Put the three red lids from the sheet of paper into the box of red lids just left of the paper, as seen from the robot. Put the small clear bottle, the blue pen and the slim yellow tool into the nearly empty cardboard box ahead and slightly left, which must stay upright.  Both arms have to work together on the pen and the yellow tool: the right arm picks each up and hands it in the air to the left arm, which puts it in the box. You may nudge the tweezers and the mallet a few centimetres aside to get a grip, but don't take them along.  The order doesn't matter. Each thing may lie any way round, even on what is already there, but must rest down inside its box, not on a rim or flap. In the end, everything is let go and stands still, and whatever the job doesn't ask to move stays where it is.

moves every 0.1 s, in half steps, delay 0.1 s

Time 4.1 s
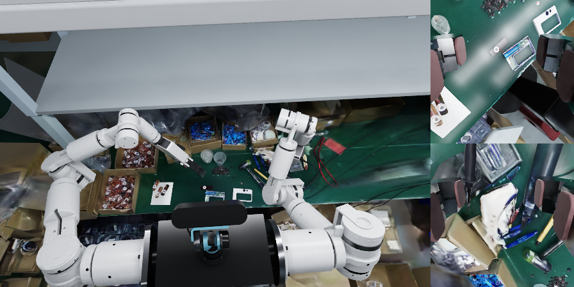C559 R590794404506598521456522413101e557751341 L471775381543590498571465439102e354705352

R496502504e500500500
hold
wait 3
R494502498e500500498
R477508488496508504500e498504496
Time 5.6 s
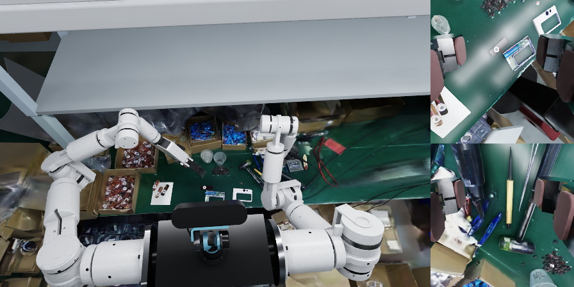C559 R567803388499600503429501429101e555755337 L471775381543590498571465439102e354705352

R493504489e500502496
hold
hold
hold
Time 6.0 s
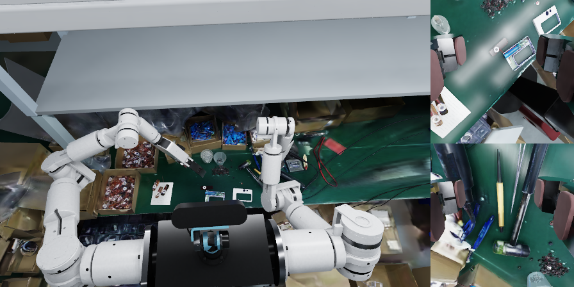C559 R565804386499600500428500431101e555756336 L471775381543590498571465439102e354705352

hold
R498500504500498500466 L500500500500500500460
R493500510498494500466 L500500500500500500460
R496506506498496500474 L500500502500500500487e516540501
R500510502500500500478e479496487 L500500500500500500492e524554502
R500514500500500500491e477496482 L508500497
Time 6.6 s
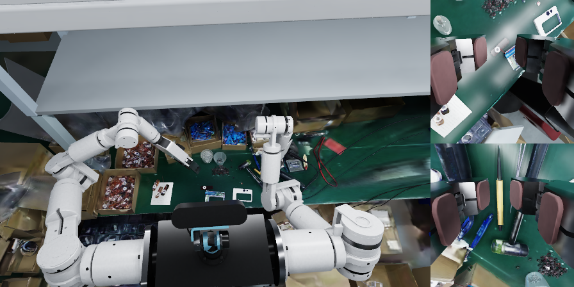C559 R564805387499600500429499429041e555755336 L471775381543590498571465439051e356708353

R494516498500500500487
R498510498 Le526552500
R500508498 Le534564500
R500510500 L504500496
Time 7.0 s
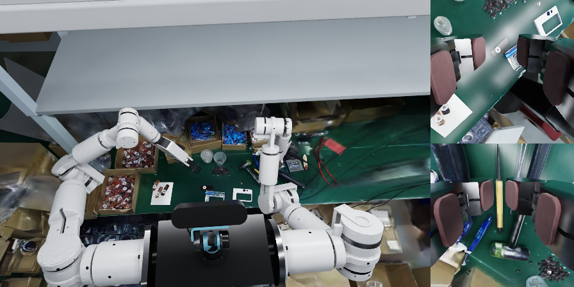C559 R564807387499600500430499429027e552756334 L471775381543591498571465439052e358713353

R500512500
R500512500 L496500504
R500510500 Le526542498
R500508500 Le526542498
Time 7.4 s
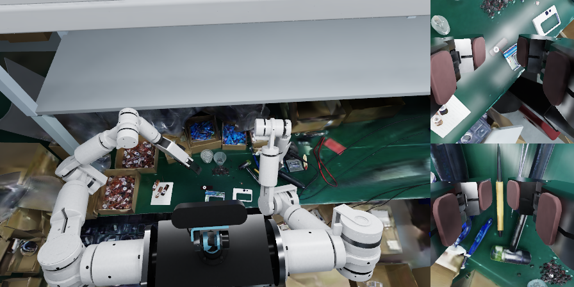C559 R564810387499600500430499429031e552757332 L471775381542591498571465439052e360716353

R500508498 L504500496
R500506498
R500506500
R500506500
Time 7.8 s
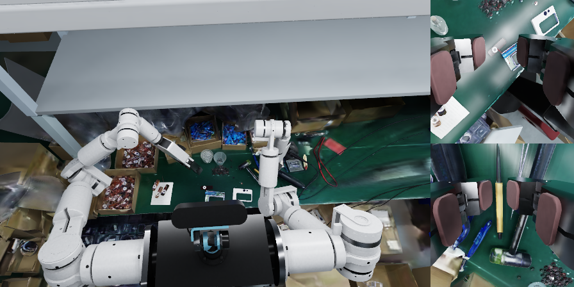C559 R564811387499600500430499429029e552757332 L472775381543590498571465439052e363720353

R500506500
R500504500 Le510518499
R500504500 Le510516499
R500504500
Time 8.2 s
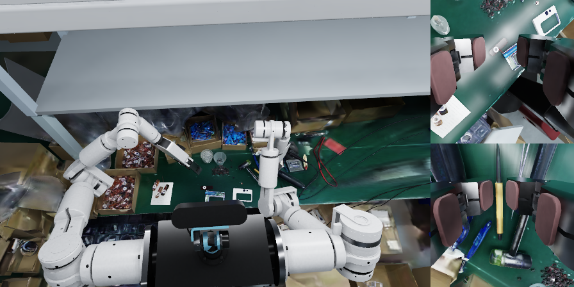C559 R564812387499600500430499429028e552758331 L471775381543590498571465439052e364722353

R500504500
R500506500
R500506500
R500504500
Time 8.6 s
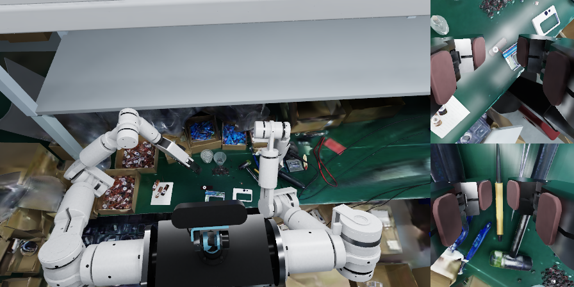C559 R564813387499600500430499429031e553758330 L471775381543590498571465439052e364722353

R500504500
R500506500
R500504500
hold
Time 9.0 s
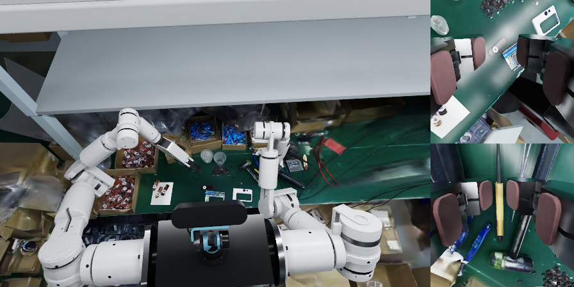C559 R564814387499600500430499429029e553759330 L471775381543590498571465439052e365722353

hold
hold
hold
R500504500
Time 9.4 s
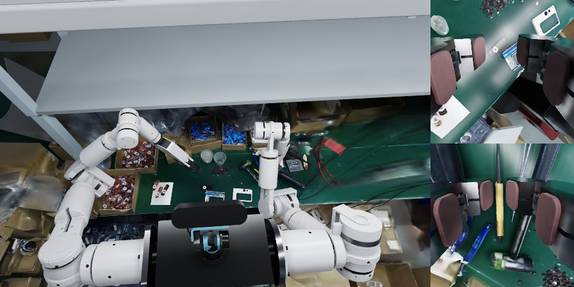C559 R564814387499600500430499429028e553759330 L471775381543590498571465439052e365722353

R500506500
R500506500
R500504500
R500504500
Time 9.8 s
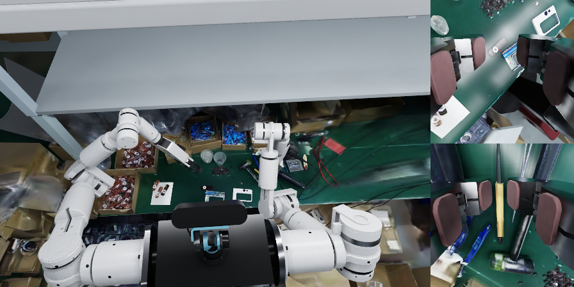C559 R564815387499600500429499429031e553759329 L471775381543590498571465439052e365722353

R500506500
R500506500
hold
R500502500
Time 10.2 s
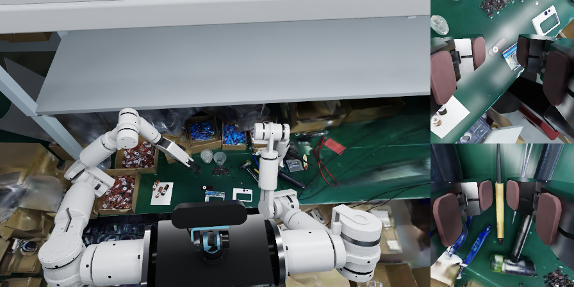C559 R564816387499600500429499429029e553760329 L471775381543590498571465439052e365722353

R500504500
R500506500
R500504500
R500504500
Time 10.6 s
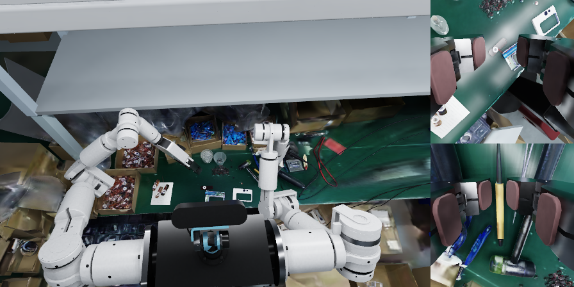C559 R564817387499600500430500429029e553760329 L471775381543590498571465439052e365722353

R500506500
R500504500
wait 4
R500504500500502502493
R500504500500502502492
R504506500500502500493
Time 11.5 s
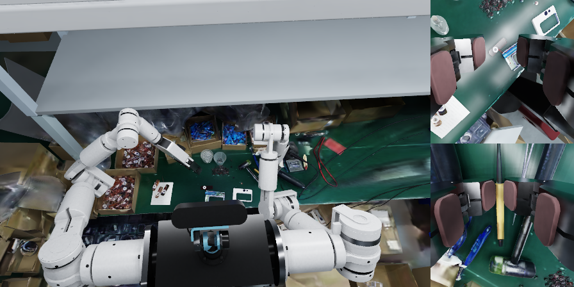C559 R564817387499600500429500429022e553760328 L471775381543590498571465439052e365722353

R502504500500500500494
hold
hold
R500498498
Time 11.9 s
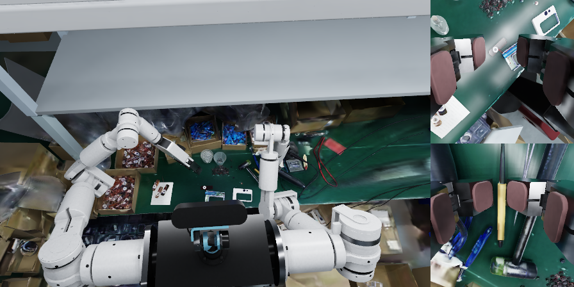C559 R564818387499600500429499430015e553761328 L471775381543590498571465439052e365722353

R500496500
R500494500
R500490500
R498484500
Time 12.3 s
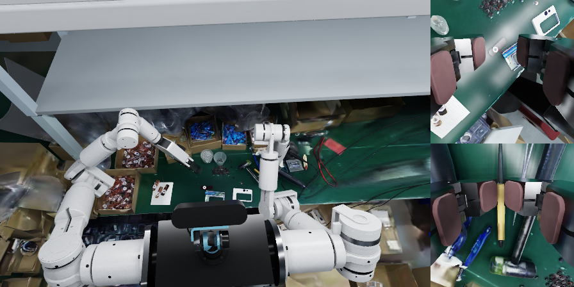C559 R564817387499600500429499430015e553760329 L471775381543590498571465439052e365722353

R500478500
R500476502
R500476502
R500486502
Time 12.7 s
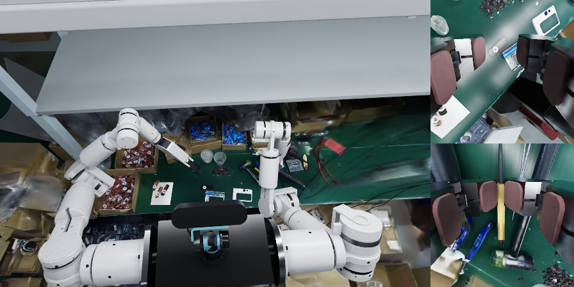C559 R564812387499600500429499430015e553758331 L471775381543590498571465439052e365722353

hold
hold
hold
R498496500500504500500e500496504
R492486497498516504500e499490510
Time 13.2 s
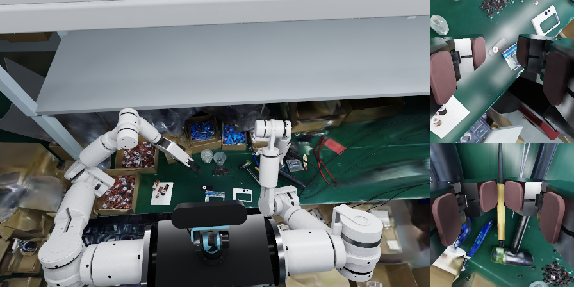C559 R564811387499600500429499430015e553757332 L471775381543590498571465439052e365722353

R486476497497528508500e499482518
R482466497497538510500e498478524
R478458497495542512500e500472528
R476454496493544512500e500470530
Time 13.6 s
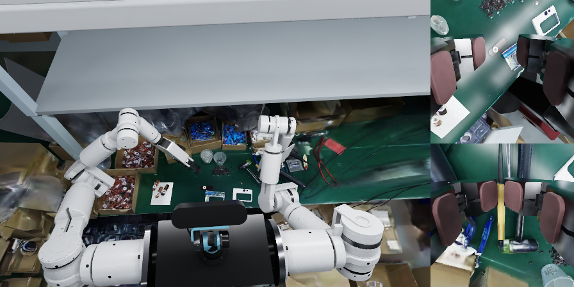C559 R561805386493600498414493449015e552754336 L471775381543590498571465439052e365722353

R476454494493544512500e500470528
R480458497493538510500e498474524
R486466497493528508500e499478518
R490480497498516506500e499486510
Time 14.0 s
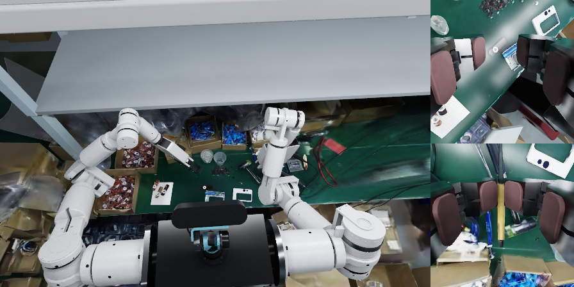C559 R556796384484599497404484478015e552748341 L471775381543590498571465439052e365722353

R496492500e500496502
hold
hold
hold
